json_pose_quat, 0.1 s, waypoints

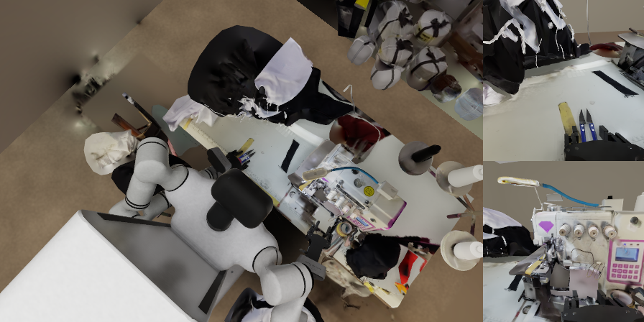R 217 -273 115, 91 22 -34, 24 -97 1, 39. L 237 124 16, 77 -17 -61, -21 -98 0, 44. Camera 3 -71 1375, 16 14 -98, 66 -75 0
{"right": {"position": [0.217, -0.273, 0.115], "rotation": [0.067, -0.814, -0.101, -0.568], "gripper": 0.039}, "left": {"position": [0.237, 0.124, 0.016], "rotation": [0.047, 0.893, -0.094, 0.437], "gripper": 0.044}}

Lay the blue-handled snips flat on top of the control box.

{"right": {"position": [0.217, -0.272, 0.115], "rotation": [0.067, -0.812, -0.107, -0.571], "gripper": 0.040}, "left": {"position": [0.239, 0.124, 0.014], "rotation": [0.046, 0.894, -0.095, 0.436], "gripper": 0.009}}
